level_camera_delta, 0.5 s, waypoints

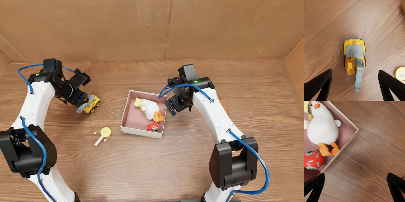R 115 755 360, -15 96 22, 84 1 54, 92. L -318 770 404, 21 94 28, 81 -1 -59, 67. Camera 903, 0 90 44, 100 0 0

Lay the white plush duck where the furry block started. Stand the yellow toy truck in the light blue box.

R395516504501469487496 L500500500500500500501
